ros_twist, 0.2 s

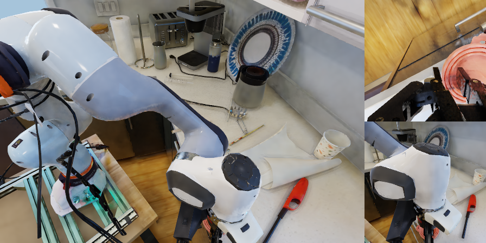R 224 -504 25, -1 1 -100, 82 57 0, 28. Camera 38 -571 658, 46 53 -71, 75 -66 0

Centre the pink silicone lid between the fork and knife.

twist: {linear: {x: 0.000, y: -0.002, z: 0.001}, angular: {x: 0.00, y: 0.00, z: 0.00}}
gripper: {position: 0.028}
